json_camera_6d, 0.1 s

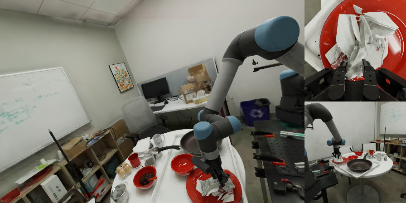R 314 377 584, 35 91 21, -38 -6 92, 26. Camera 650, -35 -91 -21
{"arm": {"position": [0.314, 0.377, 0.584], "rotation": [-0.854, 0.406, -0.326, -0.382, -0.064, 0.922], "gripper": 0.026}}

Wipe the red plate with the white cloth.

{"arm": {"position": [0.311, 0.369, 0.642], "rotation": [-0.852, 0.411, -0.325, -0.382, -0.061, 0.922], "gripper": 0.000}}
